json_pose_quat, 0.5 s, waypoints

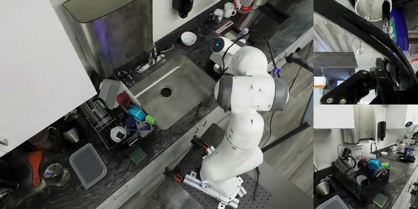R 325 -609 262, -11 -73 -68, 99 -15 0, 12. Camera 98 344 1251, 31 -33 -89, -74 -67 -1
{"arm": {"position": [0.325, -0.609, 0.262], "rotation": [0.262, 0.694, 0.597, -0.306], "gripper": 0.012}}

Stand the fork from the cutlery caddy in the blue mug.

{"arm": {"position": [0.325, -0.648, 0.251], "rotation": [0.300, 0.670, 0.593, -0.330], "gripper": 0.000}}
